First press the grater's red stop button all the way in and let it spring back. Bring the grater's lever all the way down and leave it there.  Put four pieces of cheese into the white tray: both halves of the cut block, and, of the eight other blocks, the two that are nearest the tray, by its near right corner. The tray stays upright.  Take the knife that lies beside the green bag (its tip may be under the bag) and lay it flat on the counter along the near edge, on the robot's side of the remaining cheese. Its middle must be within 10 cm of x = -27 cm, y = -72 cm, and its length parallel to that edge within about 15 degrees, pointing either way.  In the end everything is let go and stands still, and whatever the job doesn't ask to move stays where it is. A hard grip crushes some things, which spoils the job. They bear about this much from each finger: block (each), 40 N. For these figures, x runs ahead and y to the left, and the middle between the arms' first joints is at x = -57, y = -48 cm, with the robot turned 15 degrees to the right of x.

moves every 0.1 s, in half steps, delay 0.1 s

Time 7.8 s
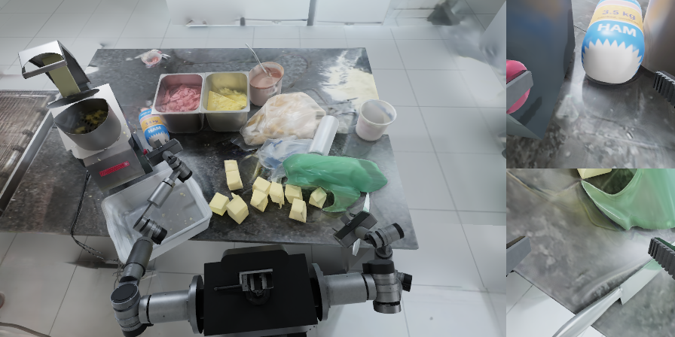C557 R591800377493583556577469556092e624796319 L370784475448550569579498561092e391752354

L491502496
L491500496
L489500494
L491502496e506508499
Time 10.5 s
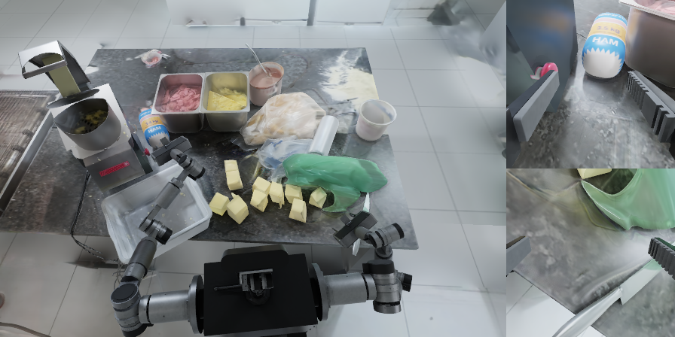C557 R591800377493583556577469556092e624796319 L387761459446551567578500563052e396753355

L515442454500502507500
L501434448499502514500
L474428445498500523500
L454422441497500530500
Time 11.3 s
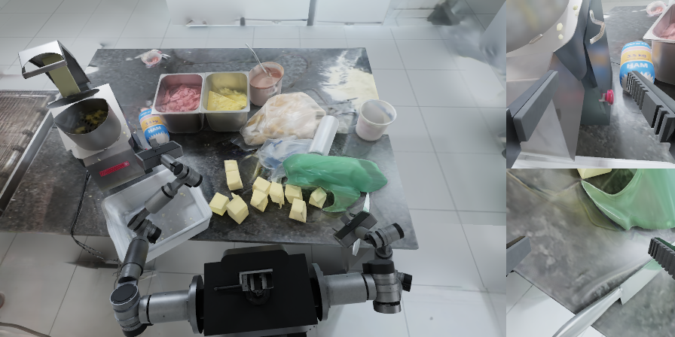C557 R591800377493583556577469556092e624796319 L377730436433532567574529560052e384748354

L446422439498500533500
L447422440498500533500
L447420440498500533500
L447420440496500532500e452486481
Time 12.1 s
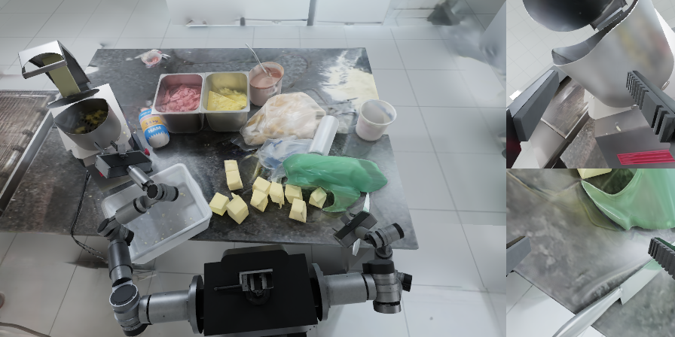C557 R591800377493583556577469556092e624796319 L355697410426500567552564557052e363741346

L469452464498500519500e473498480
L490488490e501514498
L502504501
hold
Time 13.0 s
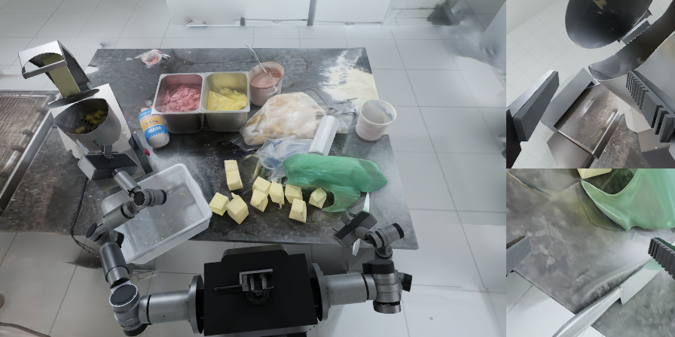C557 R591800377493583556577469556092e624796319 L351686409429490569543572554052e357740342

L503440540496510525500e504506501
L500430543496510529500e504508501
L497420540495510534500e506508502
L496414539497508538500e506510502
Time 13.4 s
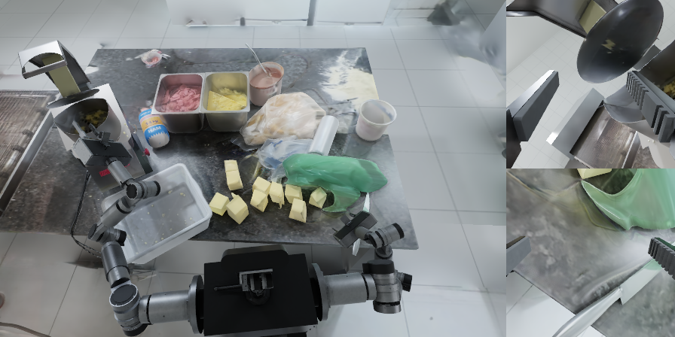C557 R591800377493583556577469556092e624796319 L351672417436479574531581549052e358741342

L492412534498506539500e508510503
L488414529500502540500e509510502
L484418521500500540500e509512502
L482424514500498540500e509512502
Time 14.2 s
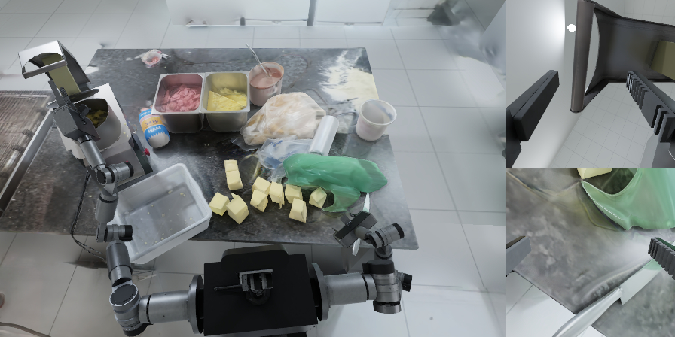C557 R591800377493583556577469556092e624796319 L345640424456449573480585548052e361744343

L488474499502496517500e504506501
L494486498501498508500e502502501
L498494499e500500500
hold
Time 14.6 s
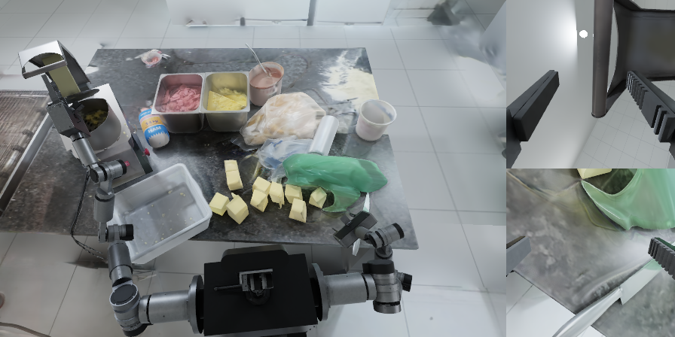C557 R591800377493583556577469556092e624796319 L343637424459444572473583549052e362745344

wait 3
L493492512e502492504
L479476542e508472513
L473468562e514458521
L480474550e512466517
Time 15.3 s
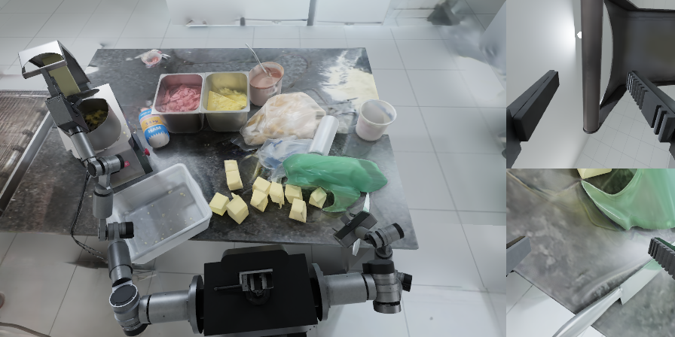C557 R591800377493583556577469556092e624796319 L340634432459445573473584548052e363742345

L492486521e507484508
L498496503
hold
hold
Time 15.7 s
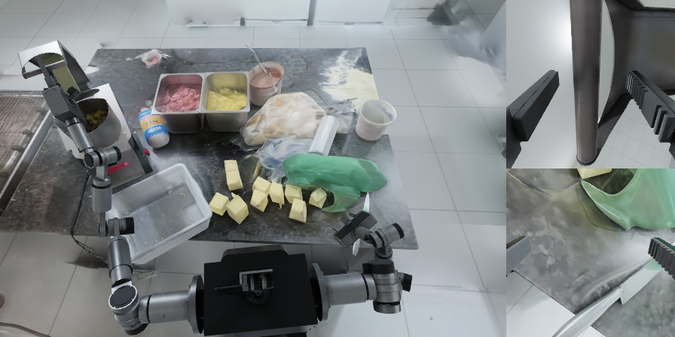C557 R591800377493583556577469556092e624796319 L338633435459445572473583548052e364739347

hold
L500500500500500500460
L500500500500500500460
L500500500500500500460
L500500500500500500471
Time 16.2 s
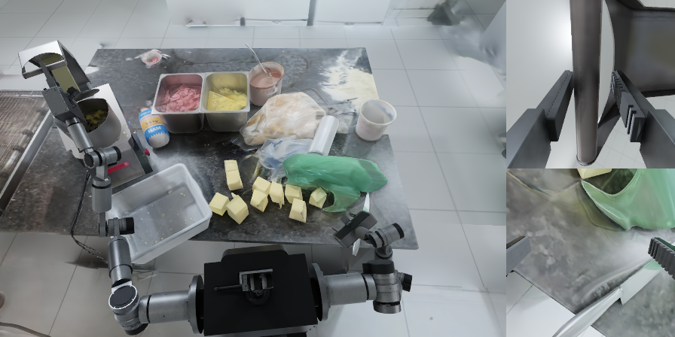C557 R591800377493583556577469556092e624796319 L339631434459444572472583549017e364739346

L500500500500500500484
L500500500500500500484
L500500500500500500484
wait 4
L503510492496500499507
L508518486494500498500
L509522484494500495500
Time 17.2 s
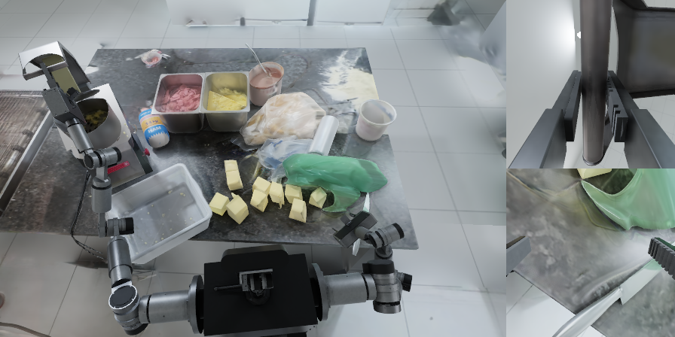C557 R591800377493583556577469556092e624796319 L340633433458446573474584547017e363739346

L508522486494500495500
L509522484492500497500
L509524484492500497500
L508524486494500495500
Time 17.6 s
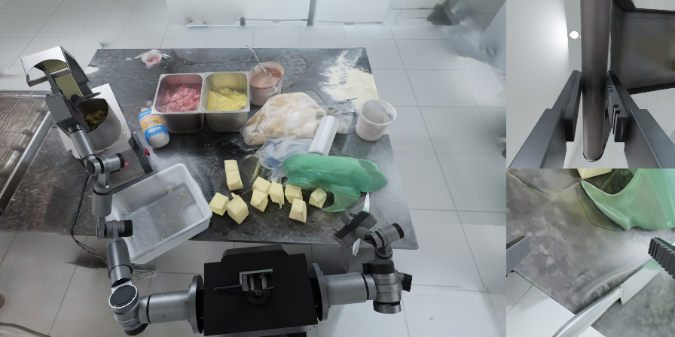C557 R591800377493583556577469556092e624796319 L342638429457451576476587543017e362740345

L507516490495500496500
L506516492494500495500
L507522488492500497500
L508524486492500497500
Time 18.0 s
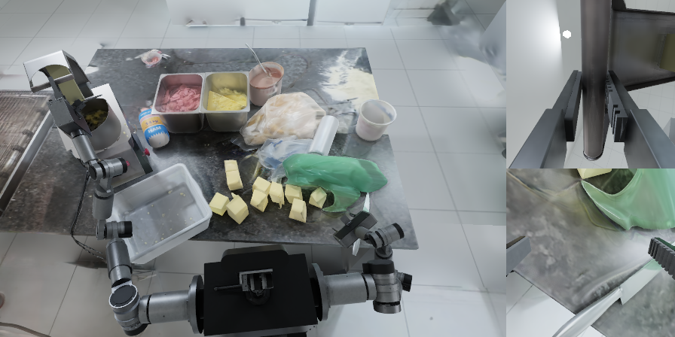C557 R591800377493583556577469556092e624796319 L343641427456456578478590539016e362741345

L507526488494500495500e508510503
L508524489494500495500e511510506
L508526489491500496500
L508526486491500496500
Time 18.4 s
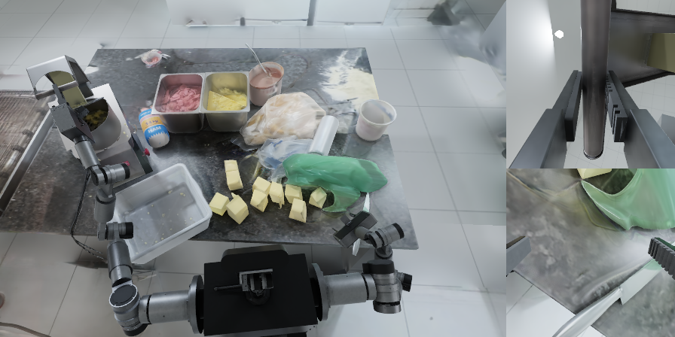C557 R591800377493583556577469556092e624796319 L345646424454461580481592534016e362743344

L504518491495500496500
L503518492495500496500
L506524492492500497500
L507528490492500497500
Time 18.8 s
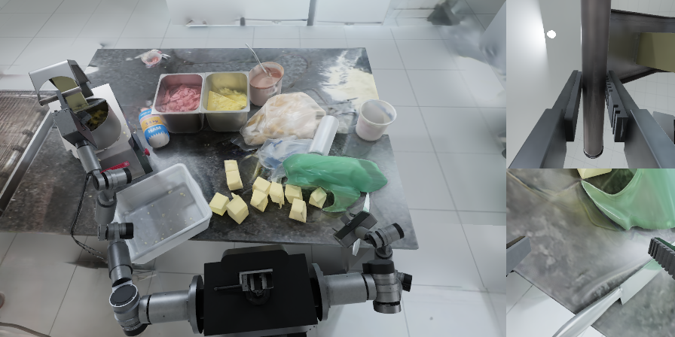C557 R591800377493583556577469556092e624796319 L346650421453465581483594530017e362743344

L506528489492500497500
L506528489491500496500
L506528489491500496500
L507528490492500497500e511508506
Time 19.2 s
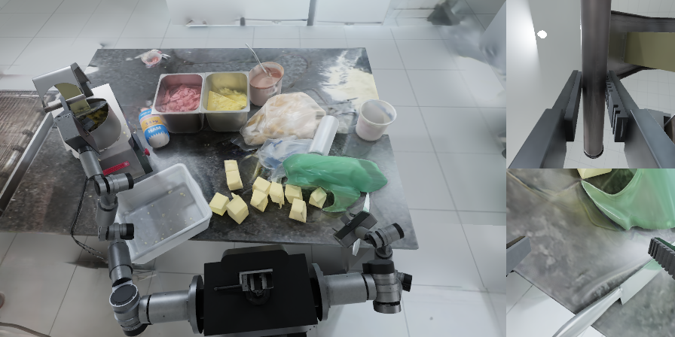C557 R591800377493583556577469556092e624796319 L347656418452472583486596524017e363744345

L505520494e511508506
L505522494495500496500
L505526494491500496500
L506528492491500496500
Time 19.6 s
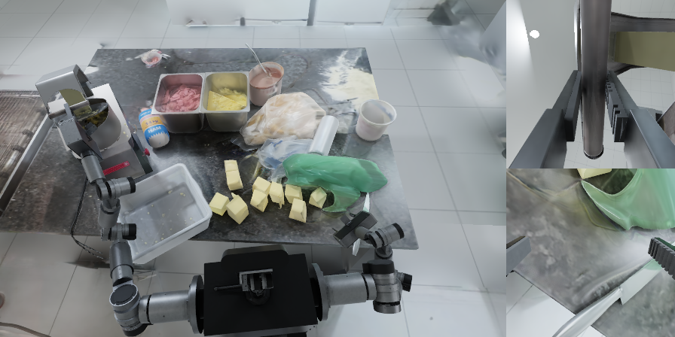C557 R591800377493583556577469556092e624796319 L348660417452476584488597521016e364745345

L506528492492500497500
L506530492492500497500
L506528492492500497500
L506528492491500496500
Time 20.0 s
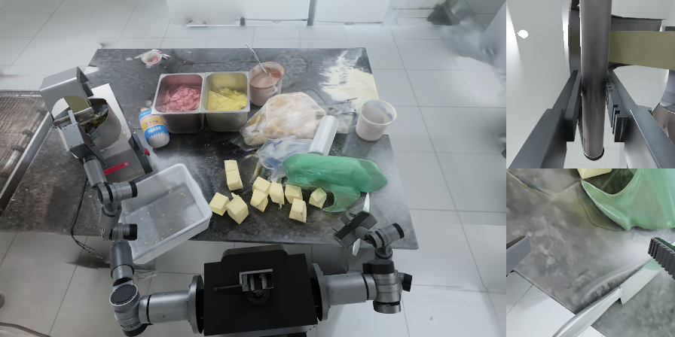C557 R591800377493583556577469556092e624796319 L349666415451482585491598515017e365746345

L504520495495500496500
L504520495495500496500
L504526495492500497500
L505528494492500497500
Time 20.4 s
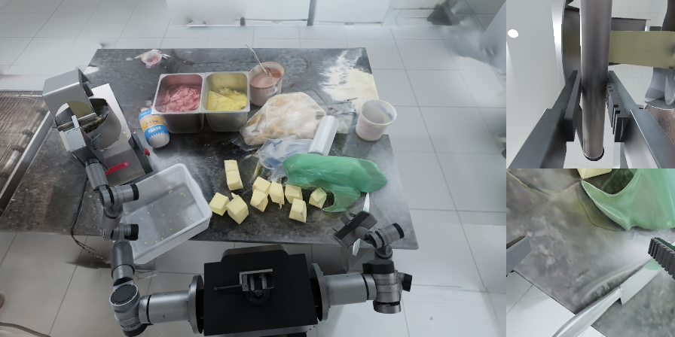C557 R591800377493583556577469556092e624796319 L350672414450488586495599510017e366747346

L505528494492500497500
L504530495492500497500
L505530494492502497500
L505530494492500497500
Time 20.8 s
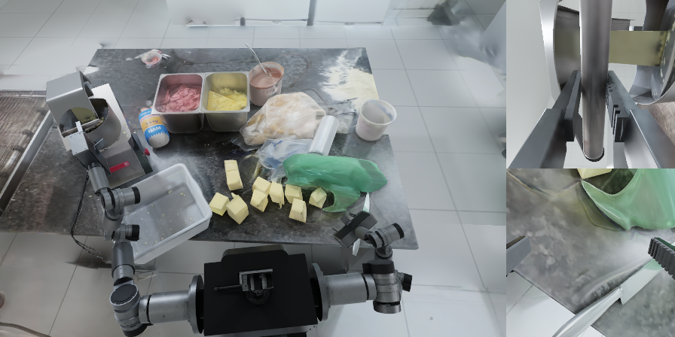C557 R591800377493583556577469556092e624796319 L351677412450494587497600506017e366748346

L502520497495500496500
L502520497495500496500
L504526498492500497500
L502528497492500497500
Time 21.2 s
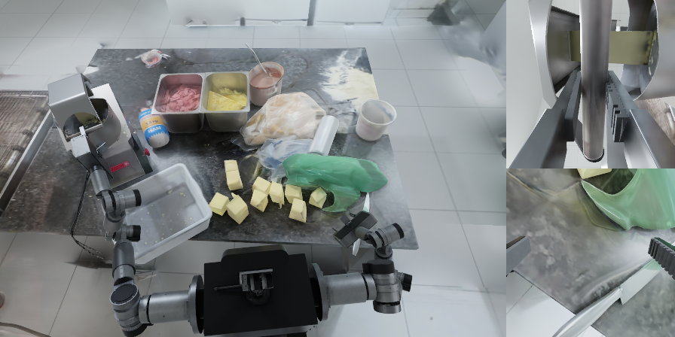C557 R591800377493583556577469556092e624796319 L351682412450499587500600501016e367749346

L504528495492500497500
L504530495491500496500e514508505
L502530497492500497500
L504528498492502497500
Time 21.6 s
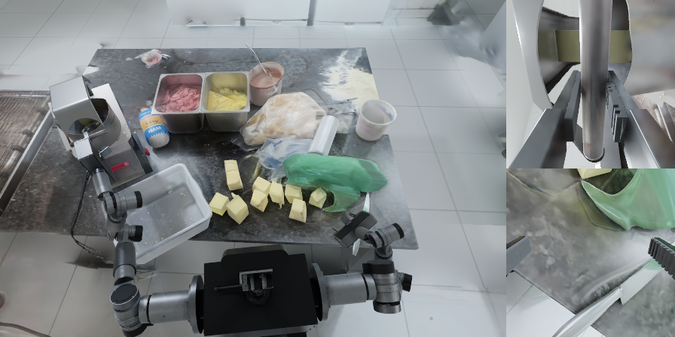C557 R591800377493583556577469556092e624796319 L352688411450505586503600496017e369750346

L502520497495502496500
L501520498495500496500
L501526498492500497500
L501530498492500497500
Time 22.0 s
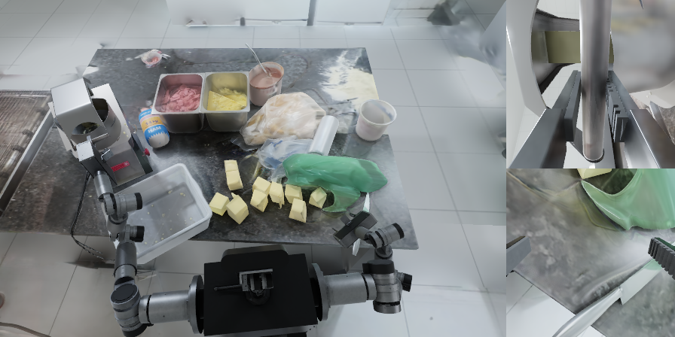C557 R591800377493583556577469556092e624796319 L352693410451511586506599491017e369751346

L501530498492500497500
L503530500492500497500
L503530500492500497500
L501530498492500497500
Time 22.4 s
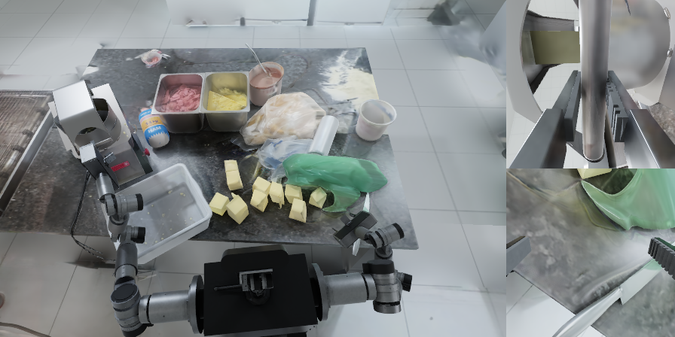C557 R591800377493583556577469556092e624796319 L352699410451516585508599486017e370753346

L501520498494500498500
L500520500494500498500
L499526502492500497500
L500530503492500497500
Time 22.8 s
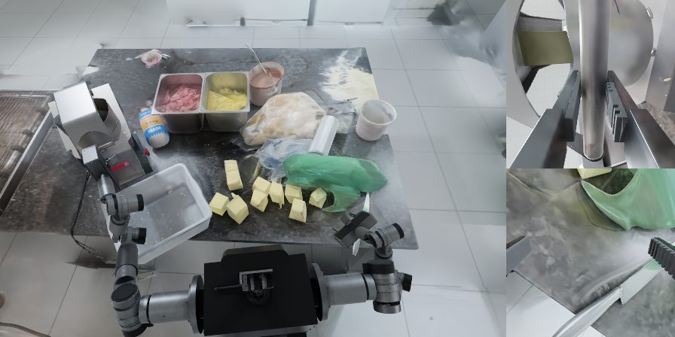C557 R591800377493583556577469556092e624796319 L352704410451522585511598481016e371754346

L500530503494502495500
L500530500494502495500
L500528500492500497500e513510502
L499528502492500497500e513508502
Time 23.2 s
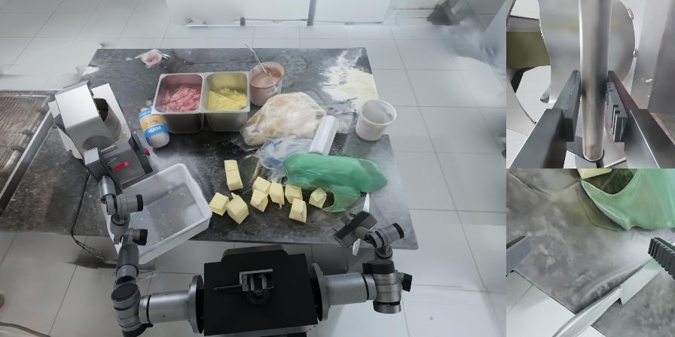C557 R591800377493583556577469556092e624796319 L352710410452527584514596476017e372756345

L502520501494500498500
L500518503494500498500
L499520502
L499518502495500496500
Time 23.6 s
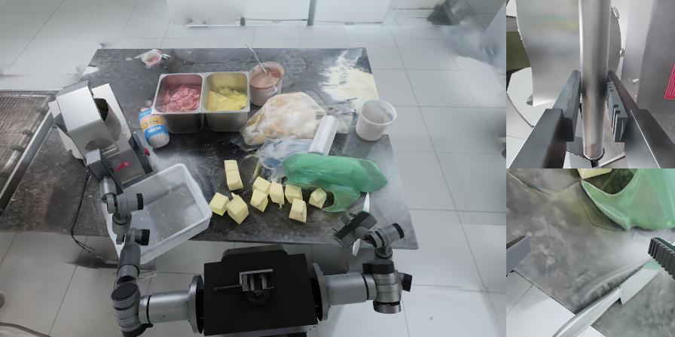C557 R591800377493583556577469556092e624796319 L352715411453531582516595473017e373757345

L499516502494500498500
L500514503
L500514503496500499500
L499514502
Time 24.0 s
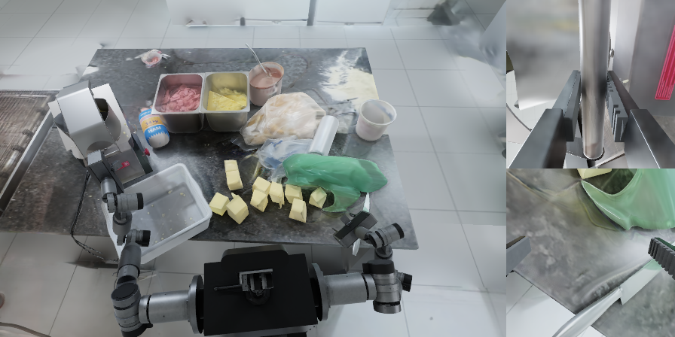C557 R591800377493583556577469556092e624796319 L352719411453535581517594469017e373758345

L499510502497500498500
L499508502
L499508502
L499508502497502500500
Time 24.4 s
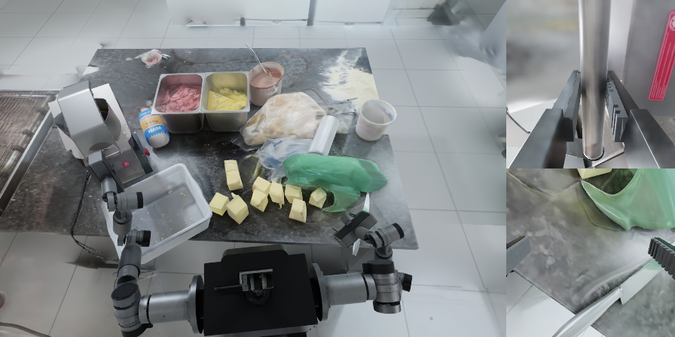C557 R591800377493583556577469556092e624796319 L352720411454537581519593468017e373759345

L500508500
L502506501
L500506503498500499500
L499506502
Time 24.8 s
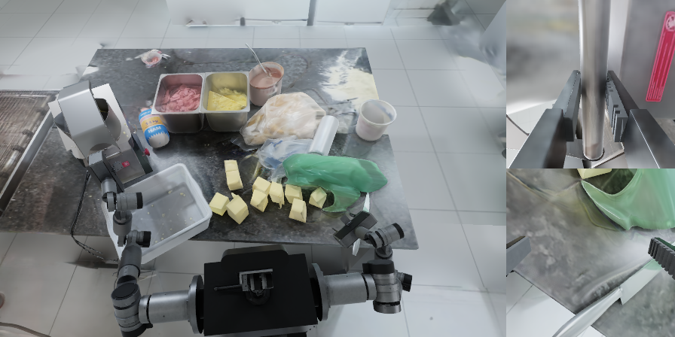C557 R591800377493583556577469556092e624796319 L352722412454538580519592467017e374760344

L500506500
L500504500497500500500
L500504500
L500504500
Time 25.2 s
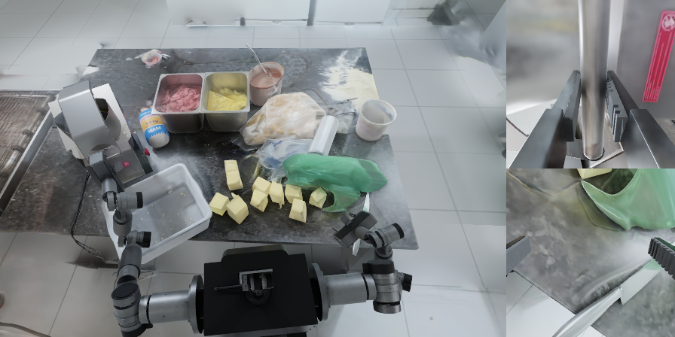C557 R591800377493583556577469556092e624796319 L351723412454539580519592466017e374760344

L500506500
L500506500498500499500
L499504502e509500504
L499504502
L502506501
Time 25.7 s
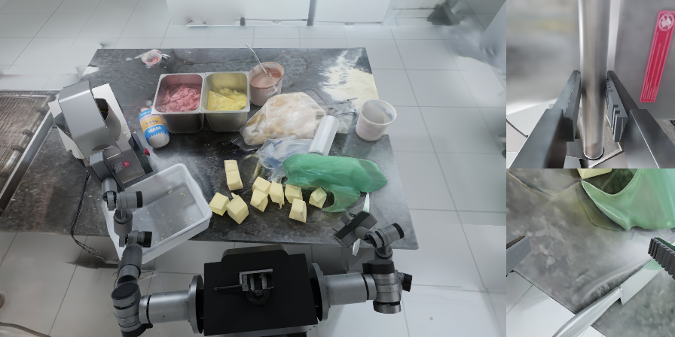C557 R591800377493583556577469556092e624796319 L351724412454540580520592465016e374761344

hold
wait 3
L500502500
L499504502
L499504502
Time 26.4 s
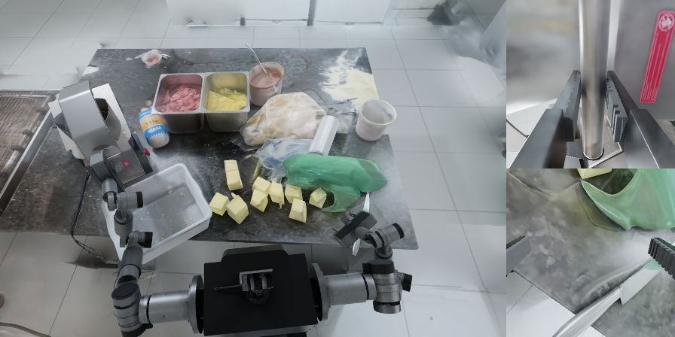C557 R591800377493583556577469556092e624796319 L351724412454539580520592466016e375761344

L500506500
L500506500
L500506500
L502504501
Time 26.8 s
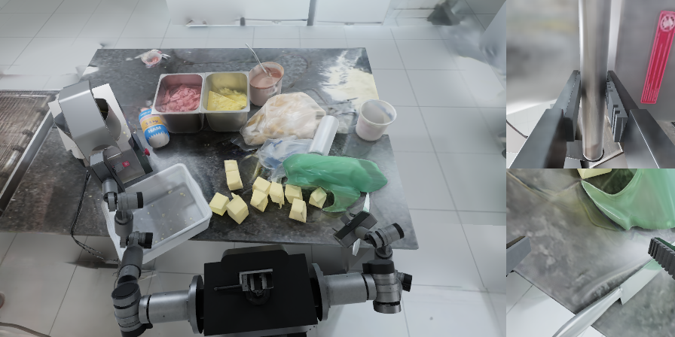C557 R591800377493583556577469556092e624796319 L351724412454538580520592467016e375762344

L500504500
L500504500
L502504501
L500504500
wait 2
L502504501
L502504501497500500540
L500504500497500500540
L500500500498500499540
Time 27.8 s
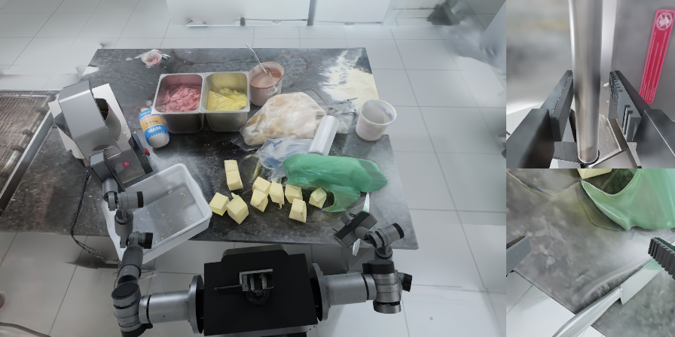C557 R591800377493583556577469556092e624796319 L351725412454540579520592465039e375762344

L500500500498500499540
L500500500500500500539
L500500500500500500526
L500500500500500500513
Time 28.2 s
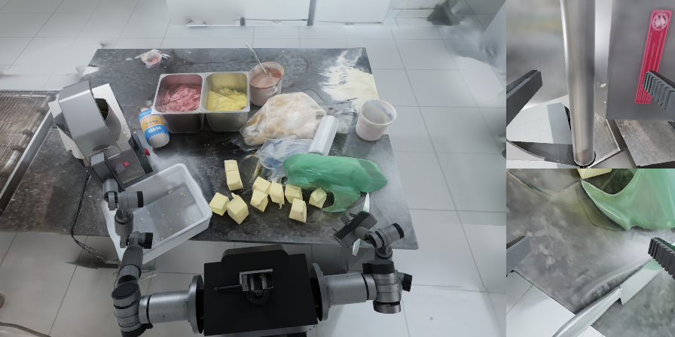C557 R591800377493583556577469556092e624796319 L351726412454541579520591464090e375762344

hold
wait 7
L511482478
L524464458
L534450471504496495500
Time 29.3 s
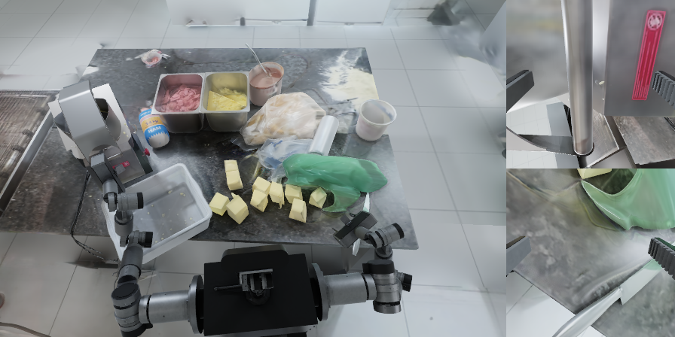C557 R591800377493583556577469556092e624796319 L354723408455541579520591464091e377757347

L538446489503494490500
L544440525500488480500
L548436556499484472500
L531460538500492483500
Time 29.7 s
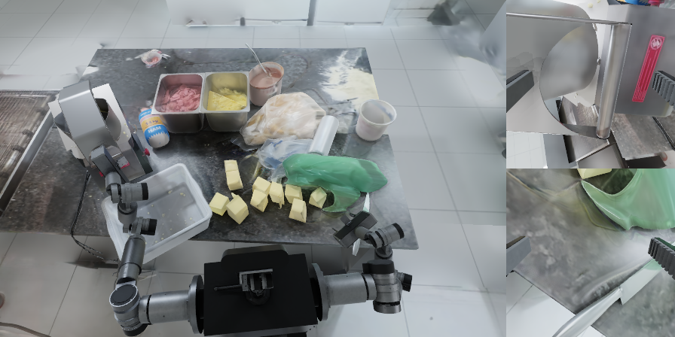C557 R591800377493583556577469556092e624796319 L363712412454548575536587466091e383745354

L511486508
hold
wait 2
L500502503e500500500
L508506509500498497500e504502501
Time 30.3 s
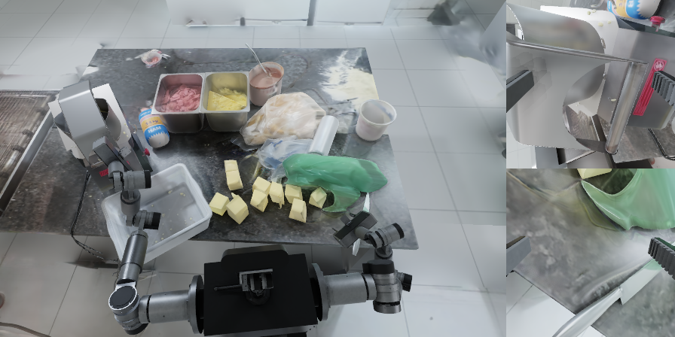C557 R591800377493583556577469556092e624796319 L365710414455548575538586467091e387740356

L518512519500498493500e510504503
L527518528500498490500e515506504
L536526535500498487500e519508502
L544534541500498483500e523512502
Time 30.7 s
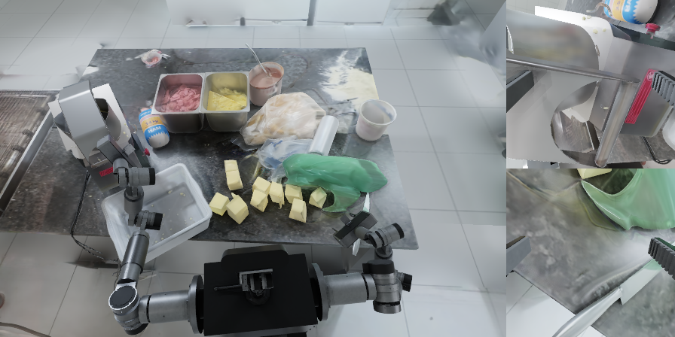C557 R591800377493583556577469556092e624796319 L369713419456551574545584469091e389740357

L552540547502496481500e528514503
L500500500500500500500
L500500500500500500500
L505492506505496494500
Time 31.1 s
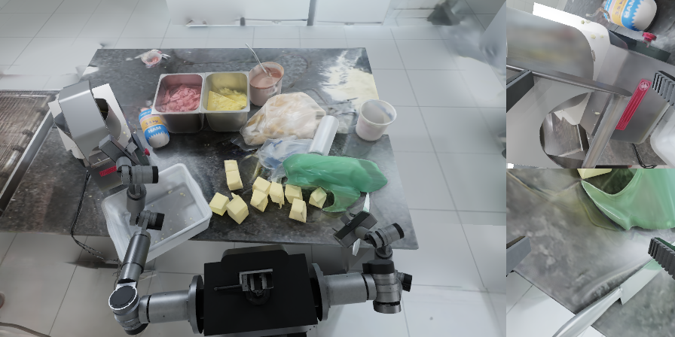C557 R591800377493583556577469556092e624796319 L370714420456552574551582473091e390740357

L500494500
hold
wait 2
L512502501e500500500
L539506502502498497500e502498501
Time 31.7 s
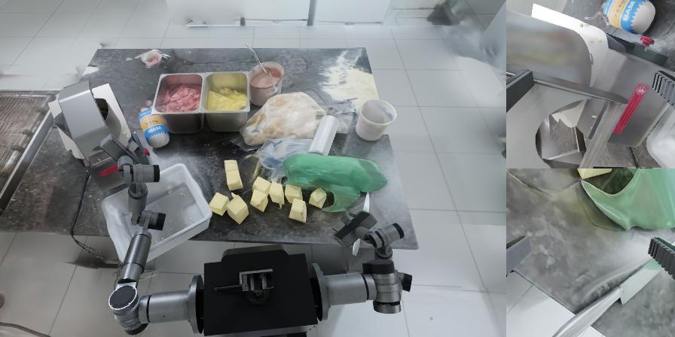C557 R591800377493583556577469556092e624796319 L372713420456551574553581476091e391740357

L557512500502496494500e503496502
L547512500e503496502
L520506500e502500501
L504502501
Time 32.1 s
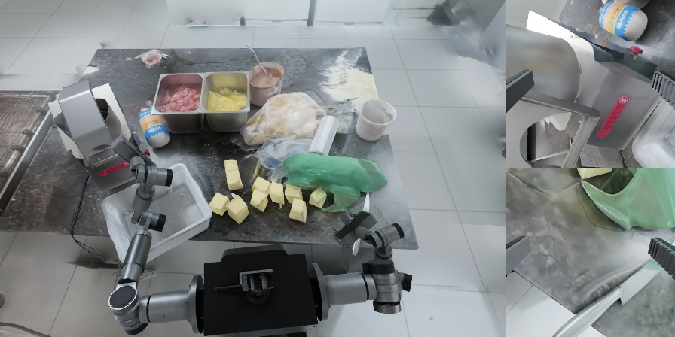C557 R591800377493583556577469556092e624796319 L379715420456551574555580477091e392740357

L500500500
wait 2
L505504504501498498500e503502500
L515512514502498494500e509506502
L528522526500498490500e516508502
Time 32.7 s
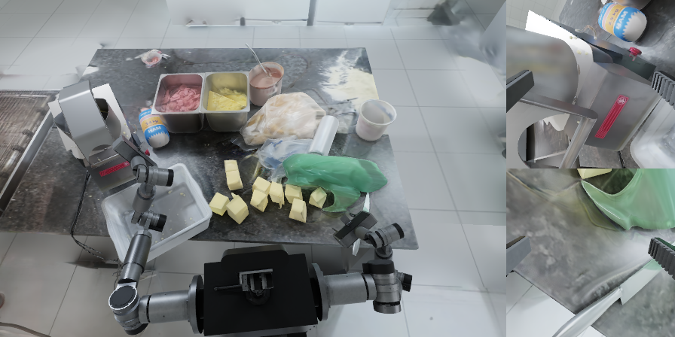C557 R591800377493583556577469556092e624796319 L381715421456552574557579478091e393740358

L542536537499498484500e523510502
L556548545500496480500e529514502
L569560552500494477500e537518500
L581570556496494475500e543520500
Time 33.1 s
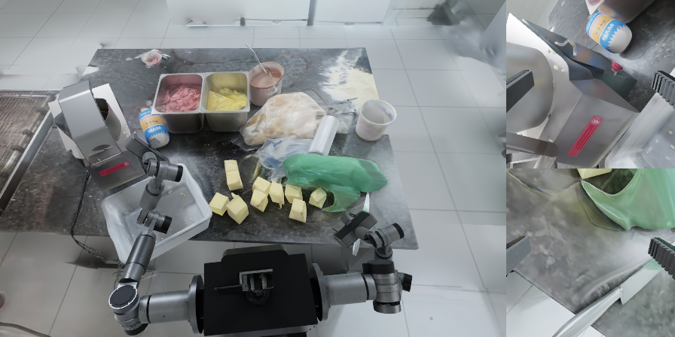C557 R591800377493583556577469556092e624796319 L392725430461557572568570481091e399743358

L594584555496494472500e546520499
L603594552497492468500e548524496
L608602546495488466500e552522494
L614608538492486467500e553520492
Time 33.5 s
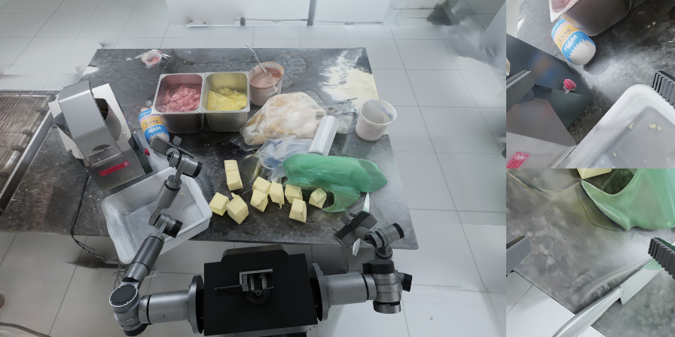C557 R591800377493583556577469556092e624796319 L415747443472568567586549486091e410748357

L617614530492486467500e553520490
L620614520492486467500e551522488
L616614509491484466500e552520487
L611610498490482467500e551516486
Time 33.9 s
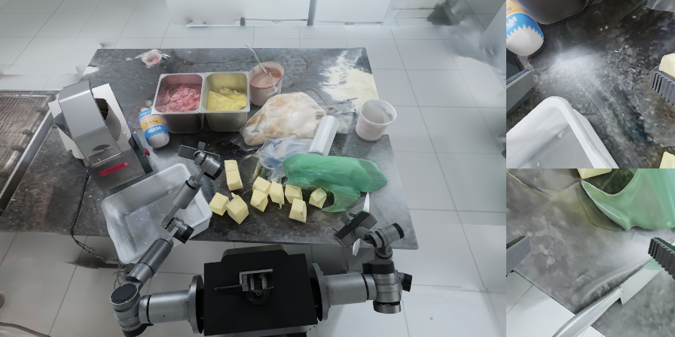C557 R591800377493583556577469556092e624796319 L440771446482578560597525496091e421752355

L606604492489482472500e546514485
L597596488489484474500e542510487
L584584481491484478500e535510486
L571572478492484481500e531510488
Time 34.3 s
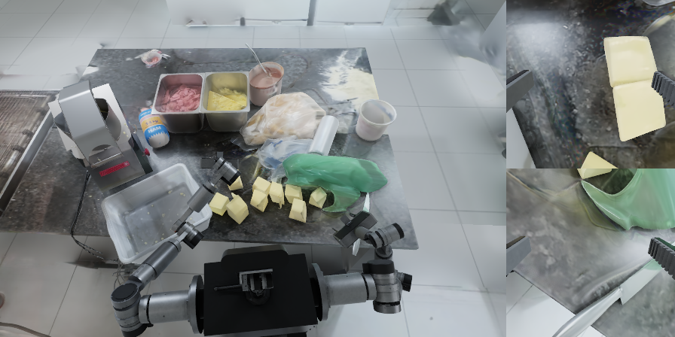C557 R591800377493583556577469556092e624796319 L457789444489584553599509507091e428754352

L559556482494488485500e526506489
L542540487496492489500e519504492
L524524491498496493500e511502496
L508508496e504500498
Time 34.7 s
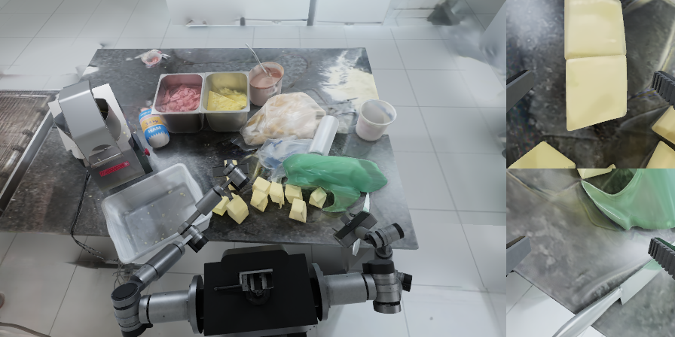C557 R591800377493583556577469556092e624796319 L466798441493586550599501514091e432755351

hold
hold
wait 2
L502532504e501508496
L503594510e500528487
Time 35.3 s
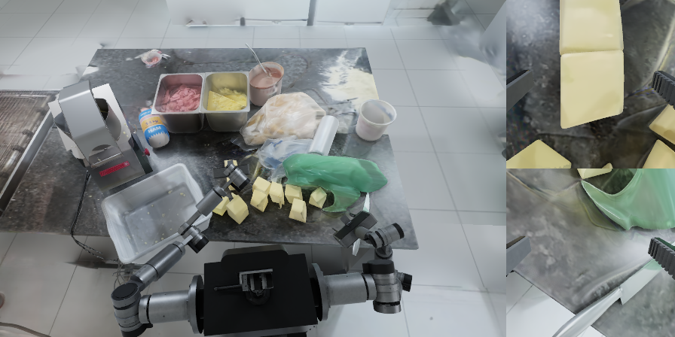C557 R591800377493583556577469556092e624796319 L467800442493586550599500513091e432757350

L502610507e499534484
L502558501e500516493
L498514499
hold
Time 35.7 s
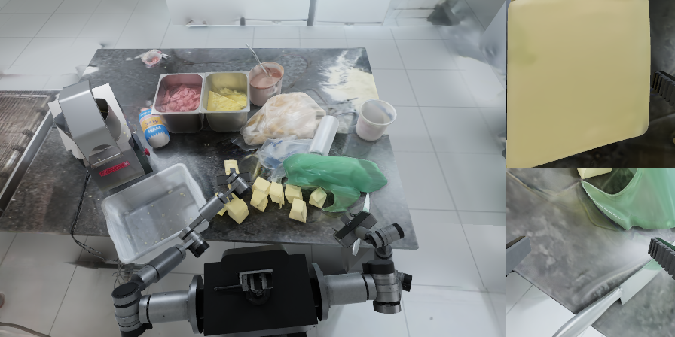C557 R591800377493583556577469556092e624796319 L468815442494587549599500513091e432761348

hold
hold
hold
L500500500500500500460
L500500500500500500460
